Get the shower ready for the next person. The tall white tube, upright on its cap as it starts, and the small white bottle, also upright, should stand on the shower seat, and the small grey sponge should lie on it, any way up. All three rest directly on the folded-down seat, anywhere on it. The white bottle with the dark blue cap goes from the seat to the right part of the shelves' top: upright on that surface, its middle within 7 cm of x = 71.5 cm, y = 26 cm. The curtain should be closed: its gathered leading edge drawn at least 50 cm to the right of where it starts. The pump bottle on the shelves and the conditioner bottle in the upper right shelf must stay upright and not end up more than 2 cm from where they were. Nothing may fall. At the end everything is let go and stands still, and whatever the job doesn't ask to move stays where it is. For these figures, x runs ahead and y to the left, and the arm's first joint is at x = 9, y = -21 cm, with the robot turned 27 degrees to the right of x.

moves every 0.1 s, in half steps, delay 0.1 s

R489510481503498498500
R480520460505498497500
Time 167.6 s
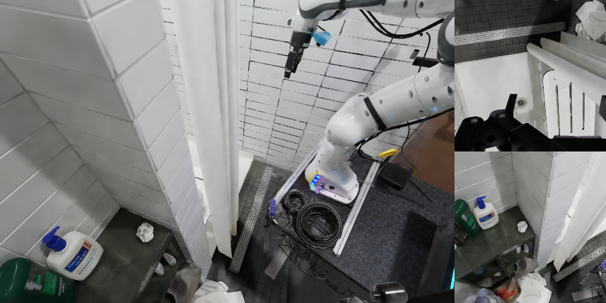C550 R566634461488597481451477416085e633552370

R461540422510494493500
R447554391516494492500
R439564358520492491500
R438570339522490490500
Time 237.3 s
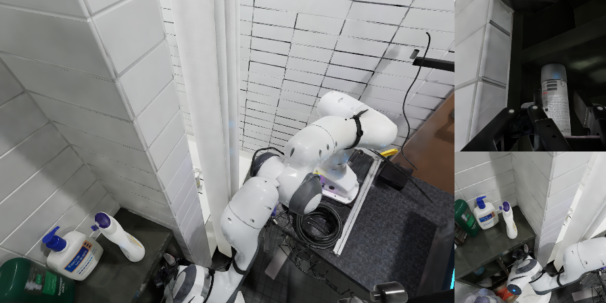C550 R441746311464565567412500453036e541642337

R499500498500498500464
R499498498500498500464
R499498498500498500467
R499498498500500500472
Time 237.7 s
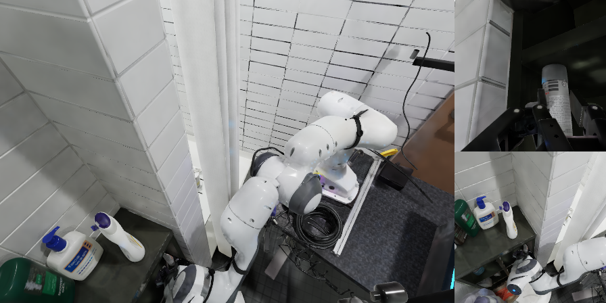C550 R441746311464565567412500453028e541642337

R499498498500500500472
R499498498500500500472
R504478485500498500490
R509458470
R533442439500484500490
R555432414499472498490
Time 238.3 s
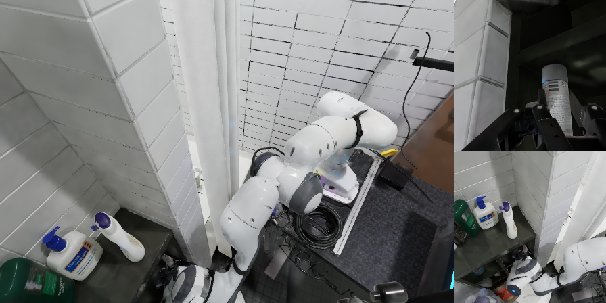C550 R441745308464566565413500452028e541639336

R591424409498458497490
R585432440501464497490
R610424456498458497490
R609390479492458488490
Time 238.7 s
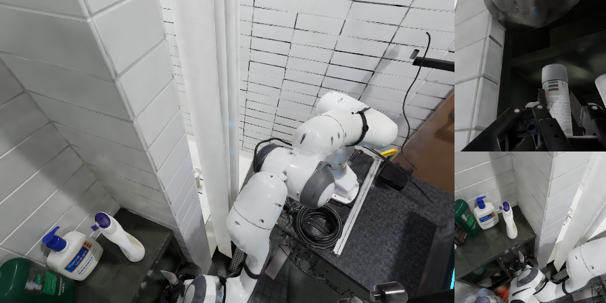C550 R449737291455570555423500436028e542623333

R607352490484456480490e534252561
R599314514481462469490e540244594
R597298543483464461490
R602302564484468455490
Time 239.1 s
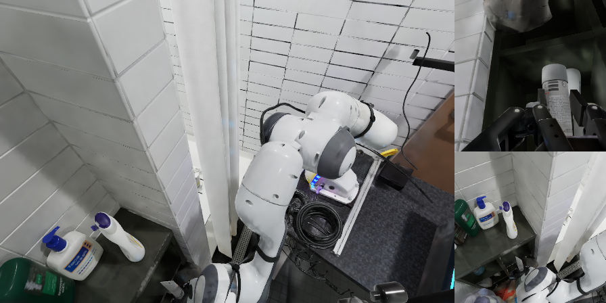C550 R458716280451579536438498421028e545597339

R592300561480470456490
R597306574479474459490
R603314587477476460490
R619348617481482465490
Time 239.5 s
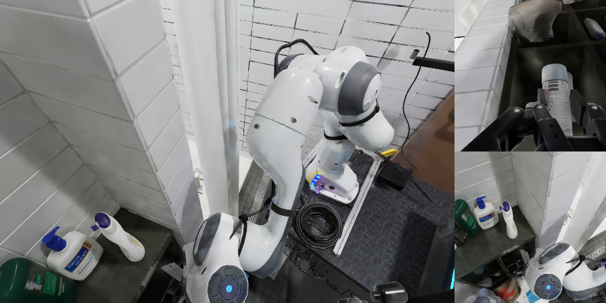C550 R469687285467592519451500413028e553570357

R630376644481488469490
R638418670487498477490
R642446687490504482490
R643466695494508487490
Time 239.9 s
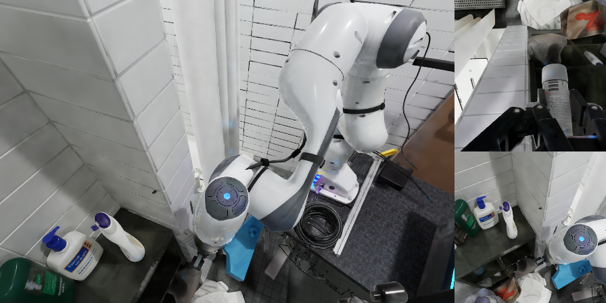C550 R485668301484599506456499410028e573553372

R641474697495510489490
R639474696494512492490
R634470692495514493490
R635468687493512493490
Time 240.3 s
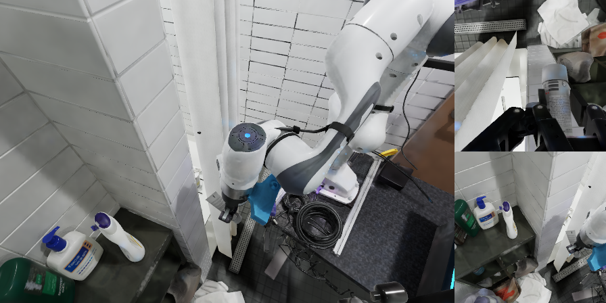C550 R504666327494600503453500412028e601546377

R641466678492512488490
R643468671489510488490
R642470665488510489490
R632476664488506489490e686580521
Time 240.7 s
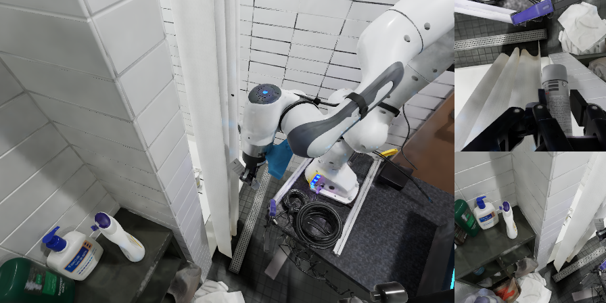C550 R521664356501600501448501415028e627549382

R621482667486504490490e663584498
R598492680490500492490
R580500695494496495490
R556510699495490496490
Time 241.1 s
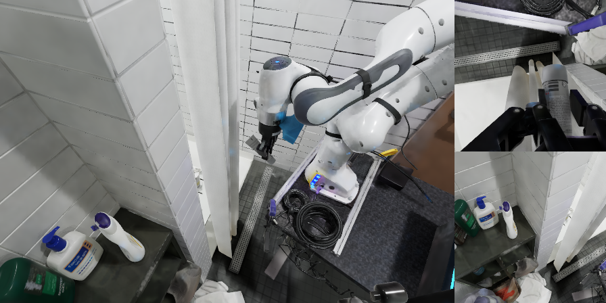C550 R537663382506600495446499416028e646557383

R538520702495486496490
R513530700498482497490
R489540701499478498490
R463550702502474499490
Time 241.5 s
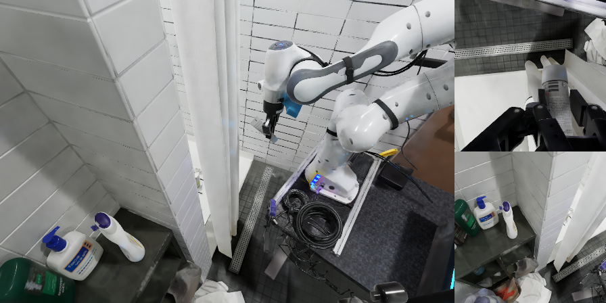C550 R543666410504600494453497412028e646557379

R445558707502472499490
R434566712503470498490
R431572719504468495490
R434572712505468494490
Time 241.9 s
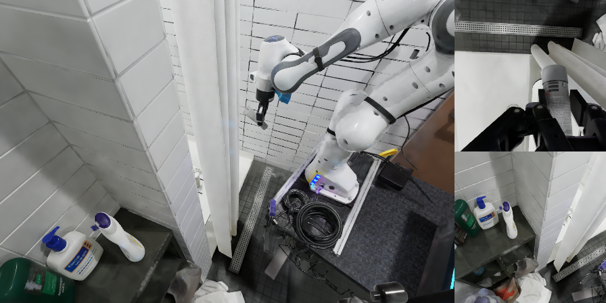C550 R536673436499600495467495406028e626549387

R434570698504470495490
R438560658504476495490
R447548628504482495490
R461532585504490495490
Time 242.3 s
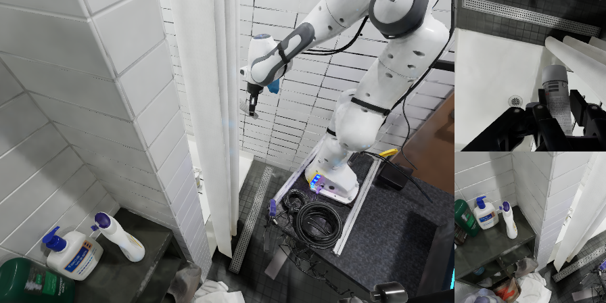C550 R529681461498600496481496402028e601546398

R473518552502494496490
R481506530
R486500519
R489496515
